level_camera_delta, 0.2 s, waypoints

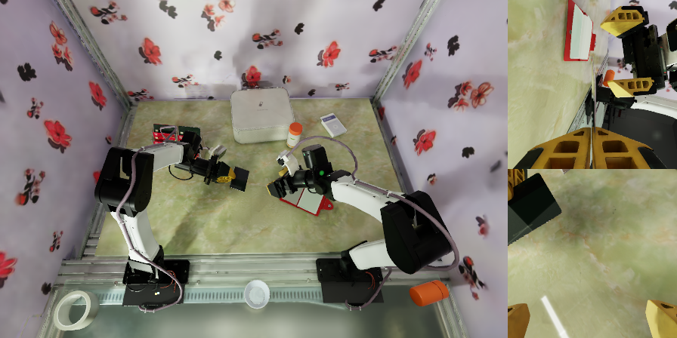R 76 758 396, -72 63 30, 58 30 76, 80. L -75 743 401, 94 28 -19, 29 -96 1, 1. Camera 851, 0 86 50, 100 0 0

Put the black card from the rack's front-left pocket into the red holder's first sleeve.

R483503491517475503505 L523495501505498497499
